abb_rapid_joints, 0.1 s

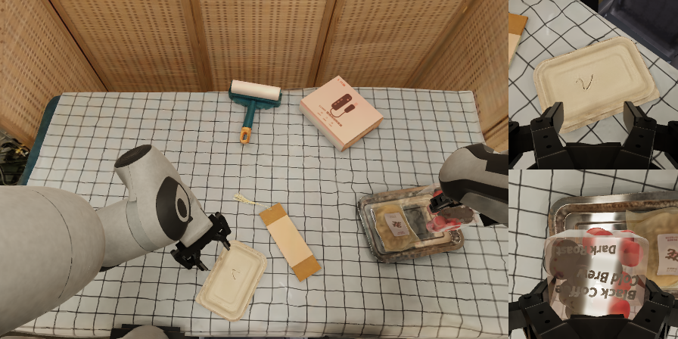R joints 12 -2 -42 -151 -1 150 94, 374 -460 117, 1 1 -100, -20 98 1, 78. L joints -11 -9 -7 -167 -41 135 107, 231 102 86, -35 -36 -87, -72 70 0, 59. Camera 117 2 839, 41 2 -91, 5 -100 0
T_ROB_R: MoveAbsJ [12.0,-1.6,-41.8,-151.0,-0.6,149.8,94.1], vmax, fine, tool0;
T_ROB_R: g_MoveTo 77.8;
T_ROB_L: MoveAbsJ [-10.6,-9.1,-6.9,-166.7,-40.7,135.2,106.7], vmax, fine, tool0;
T_ROB_L: g_MoveTo 59.3;

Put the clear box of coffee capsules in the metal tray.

T_ROB_R: MoveAbsJ [13.2,5.3,-40.4,-152.9,8.6,156.5,88.0], vmax, fine, tool0;
T_ROB_R: g_MoveTo 42.5;
T_ROB_L: g_MoveTo 59.7;
